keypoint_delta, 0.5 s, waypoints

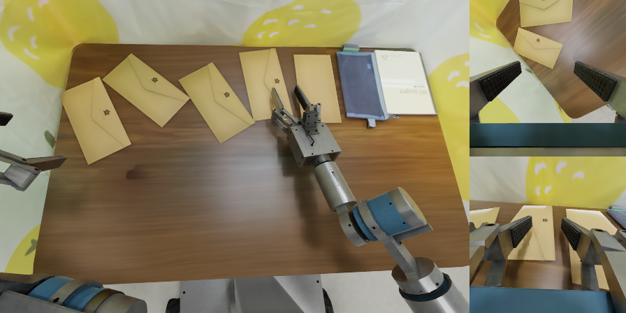R 160 503 309, -18 34 92, 98 4 18, 55. L -299 355 116, -1 95 32, 77 21 -60, 93. Camera 529, 5 96 26, 100 -6 0

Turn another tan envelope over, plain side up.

R501504500493500499502500501 L500500500
